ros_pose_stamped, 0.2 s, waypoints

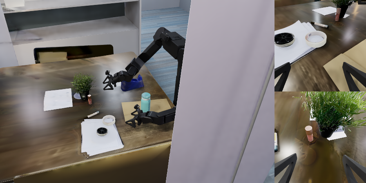R 546 -131 133, 85 -18 -50, -20 -98 3, 87. L 464 265 81, 71 -61 -35, -66 -75 -2, 99. Camera 879 1541 1228, -29 -77 -56, -94 35 0
right_pose: {position: {x: 0.5455, y: -0.1305, z: 0.1328}, orientation: {x: 0.862, y: -0.079, z: 0.497, w: 0.062}}
right_gripper: {position: 0.0870}
left_pose: {position: {x: 0.4640, y: 0.2647, z: 0.0808}, orientation: {x: 0.766, y: -0.295, z: 0.538, w: 0.194}}
left_gripper: {position: 0.0989}

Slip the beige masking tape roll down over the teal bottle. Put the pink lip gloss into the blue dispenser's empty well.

right_pose: {position: {x: 0.5683, y: -0.1172, z: 0.1238}, orientation: {x: 0.864, y: -0.090, z: 0.492, w: 0.061}}
right_gripper: {position: 0.0881}
left_pose: {position: {x: 0.4923, y: 0.2485, z: 0.0796}, orientation: {x: 0.755, y: -0.308, z: 0.546, w: 0.194}}
left_gripper: {position: 0.1000}
